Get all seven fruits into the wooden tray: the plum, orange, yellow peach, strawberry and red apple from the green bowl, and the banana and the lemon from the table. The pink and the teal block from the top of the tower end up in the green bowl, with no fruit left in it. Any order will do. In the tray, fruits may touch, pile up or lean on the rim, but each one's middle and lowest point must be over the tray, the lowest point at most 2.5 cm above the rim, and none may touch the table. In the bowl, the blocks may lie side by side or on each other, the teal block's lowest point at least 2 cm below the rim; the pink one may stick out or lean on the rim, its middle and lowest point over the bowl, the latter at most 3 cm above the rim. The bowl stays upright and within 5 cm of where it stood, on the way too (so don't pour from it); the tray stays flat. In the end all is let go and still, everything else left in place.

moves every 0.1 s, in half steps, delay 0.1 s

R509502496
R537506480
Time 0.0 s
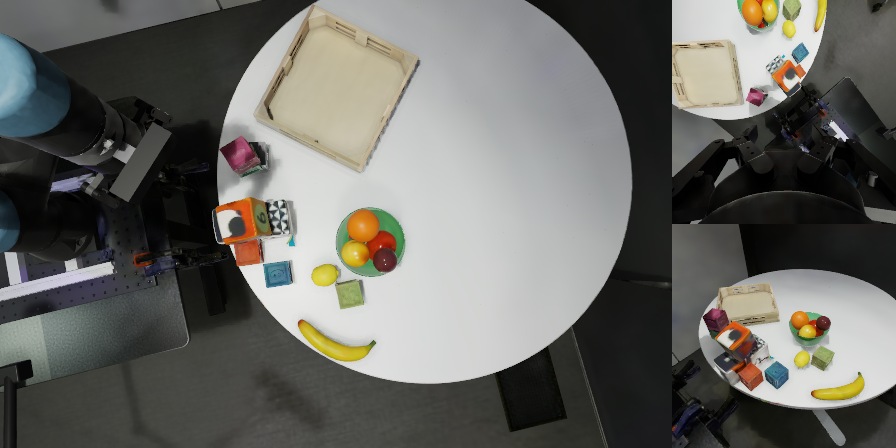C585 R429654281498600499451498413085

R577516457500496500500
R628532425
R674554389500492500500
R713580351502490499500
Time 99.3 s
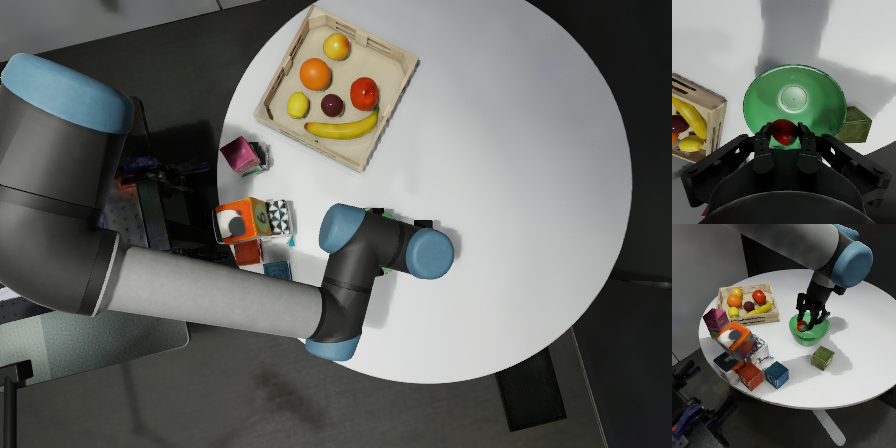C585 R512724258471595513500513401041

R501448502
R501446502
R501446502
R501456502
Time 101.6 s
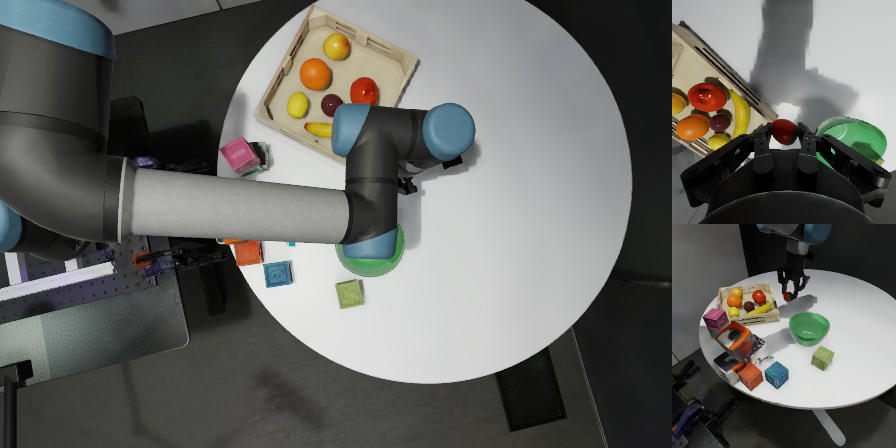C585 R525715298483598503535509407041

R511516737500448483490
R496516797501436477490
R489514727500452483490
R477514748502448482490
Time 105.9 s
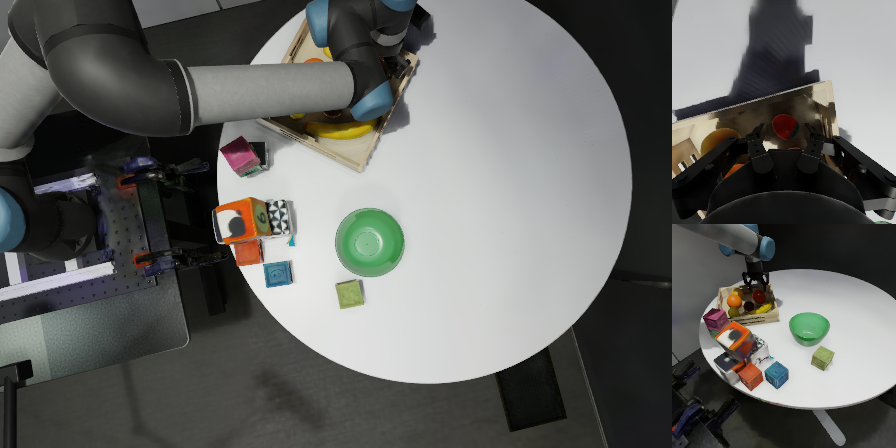C585 R523736360499600500574501433061

R502444499499500498517
R503444501501500497517
R503454501501500497517
R503464501501500497517
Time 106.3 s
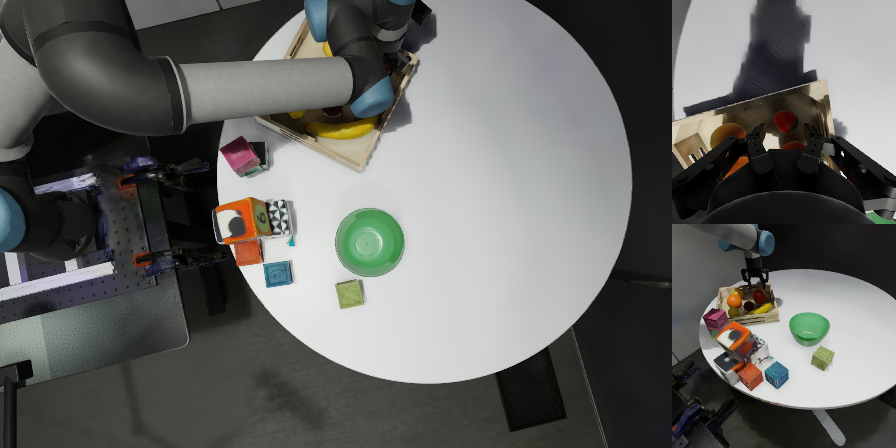C585 R522732360499600500574501433065

R504472502501500497508
R503480501
R503482501
R503486501
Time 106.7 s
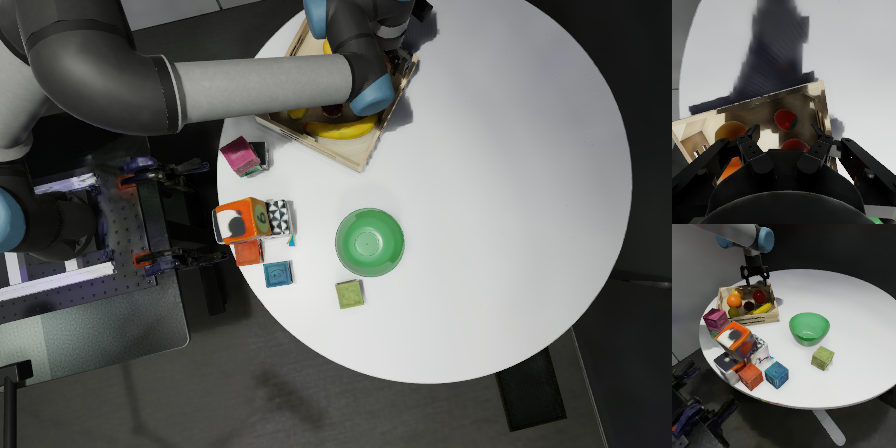C585 R522729360499600500574500433077

R503490501
R503496501
hold
hold
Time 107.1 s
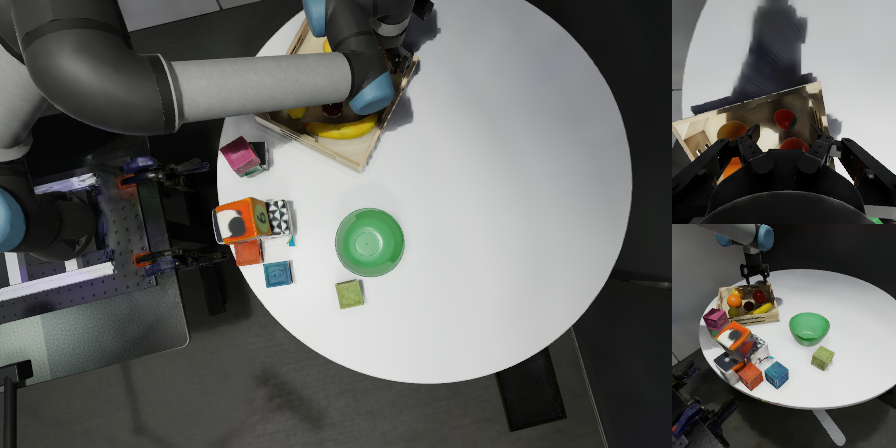C585 R523728360500600500574500433078

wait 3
R498504501
R496498493
R485480474499502503500
R469456444499506503500
R446424406500510500500
R420396371500514500500
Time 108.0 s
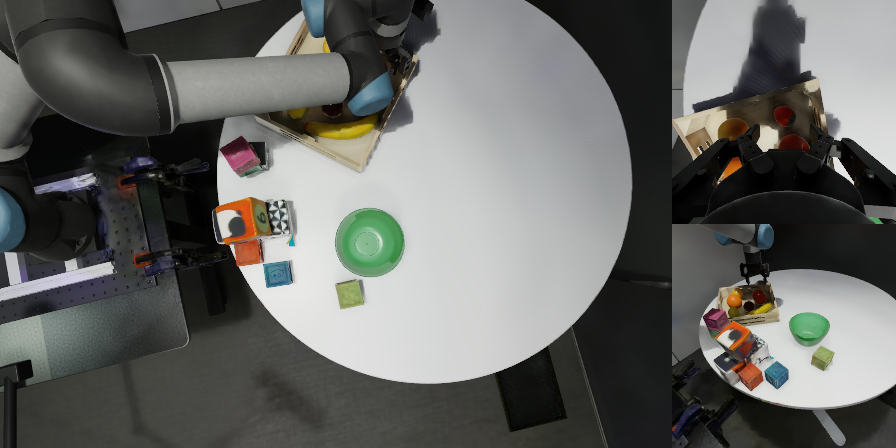C585 R522725358500600500573500432078

R387378340500516500500
R355370318500518500500
R377398354500516500500
R352404346500516500500
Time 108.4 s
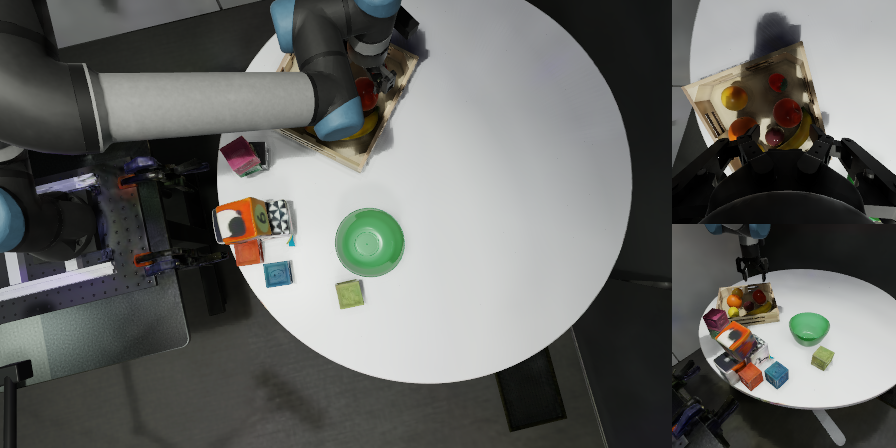C585 R510712341500600500569500428078

R327414344500518500500
R295422337500520500500
R330442371500516500500
R314456375500516500500
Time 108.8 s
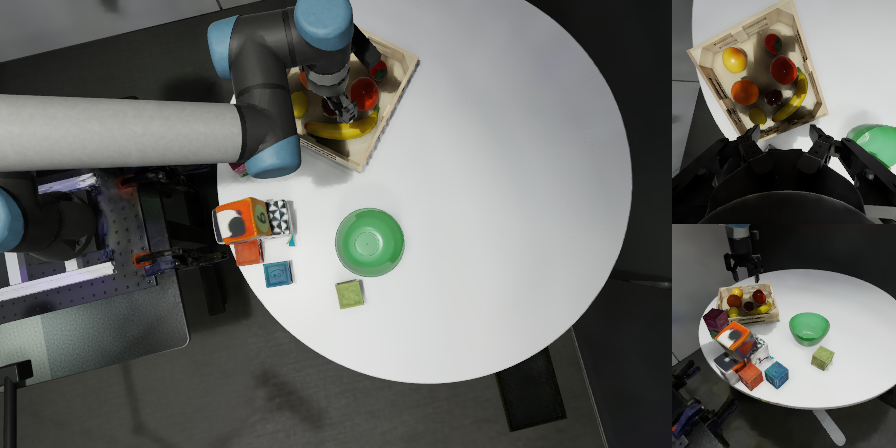C585 R491701322500600500564500423078

R307474387500516500500
R299486392500516500500
R303498402500516500500
R325506420500514500500
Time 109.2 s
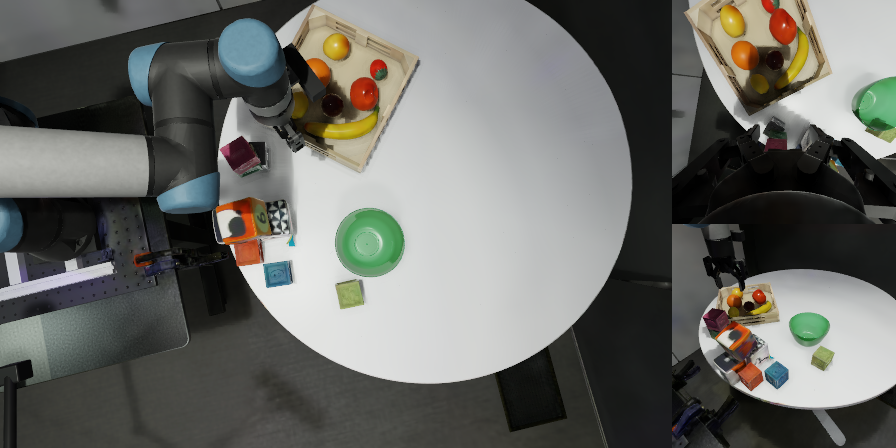C585 R468696309500600500559500419078

R367510443500512500500
R412510463500508500500
R447508478
R472506487
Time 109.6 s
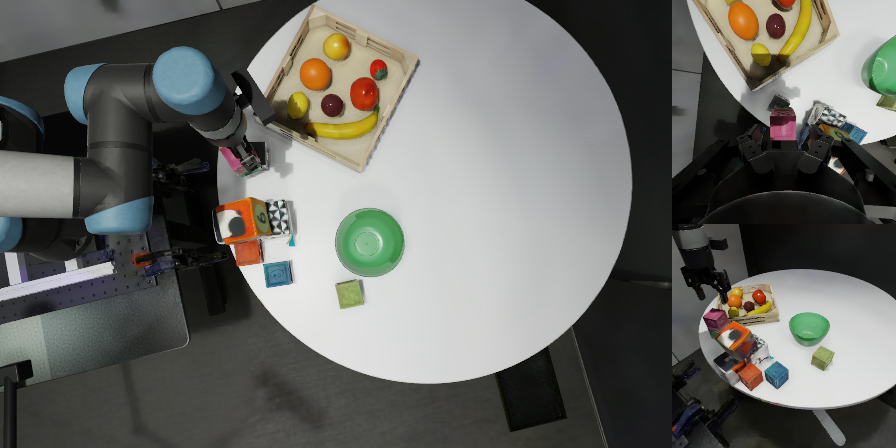C585 R451697301500600500555500416078

R486504493
R492502496
R495502496
R498502497
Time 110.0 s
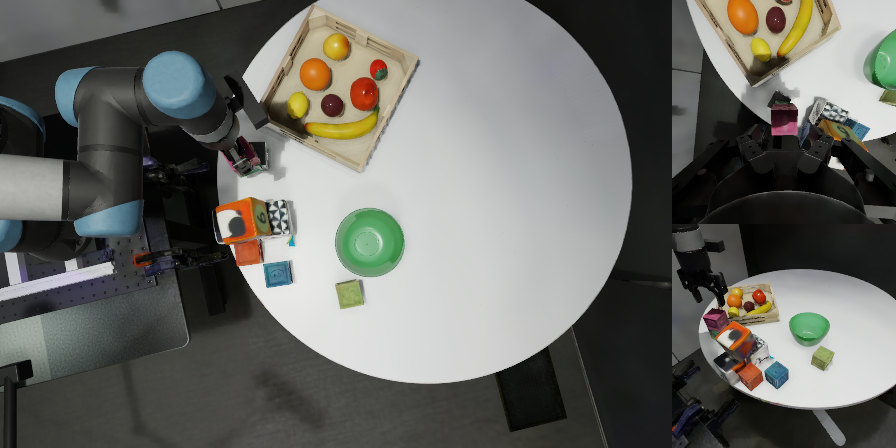C585 R449697300500600500554500416078

hold
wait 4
R498512501
R497524499
R496528501
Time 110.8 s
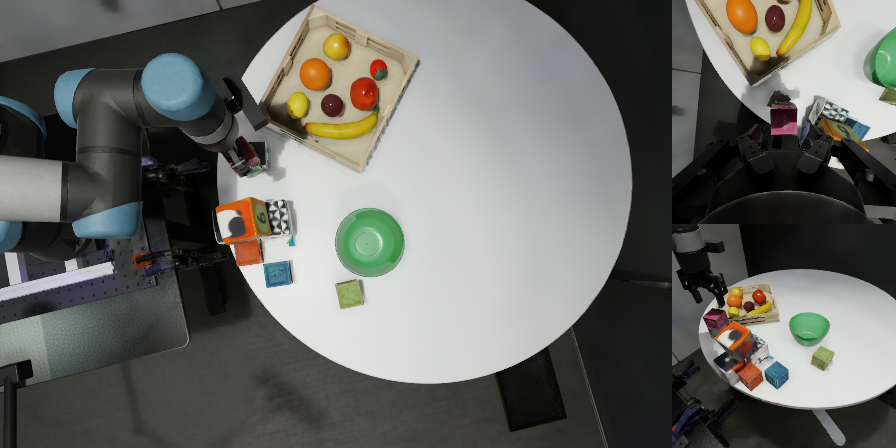C585 R449698300500600500554500416078

R496538501
R497542499
R498546501
R498548501
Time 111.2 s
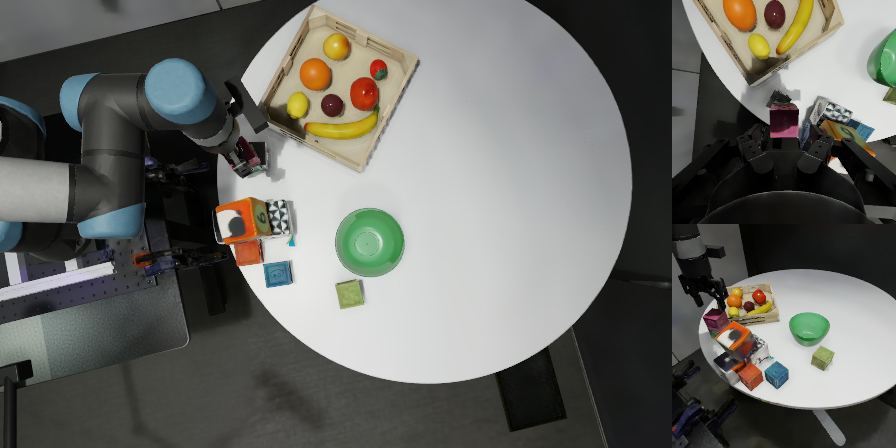C585 R448701300500600500554500416078

R498548501
R498538501
R498534501
R498530501
